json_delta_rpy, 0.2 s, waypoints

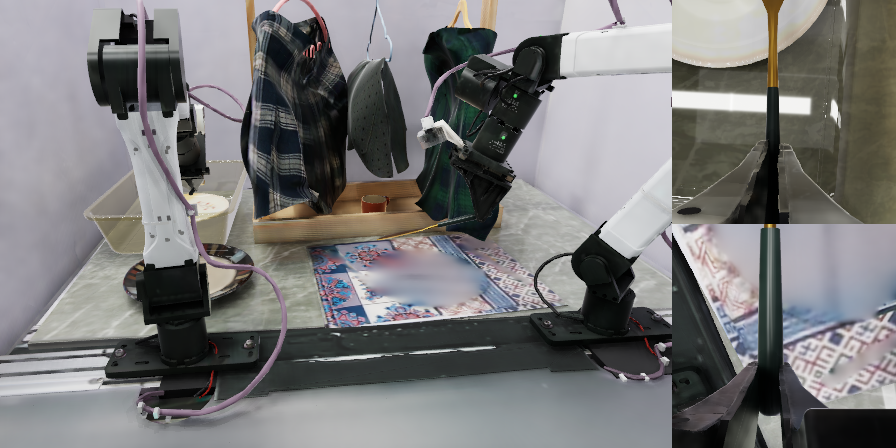R 142 -154 160, 10 40 -91, 96 -27 -1, 13. L 415 355 134, 79 4 -61, 5 -100 1, 7. Camera -544 151 439, 91 -9 -39, -10 -99 0

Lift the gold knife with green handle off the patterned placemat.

{"right": {"position": {"x": 8.5, "y": 41.1, "z": 17.2}, "rotation": {"roll": 7.4, "pitch": -2.0, "yaw": 6.3}, "grip": 0.00}, "left": {"position": {"x": 41.6, "y": 3.6, "z": 6.3}, "rotation": {"roll": 0.2, "pitch": -6.9, "yaw": -2.4}, "grip": 0.00}}
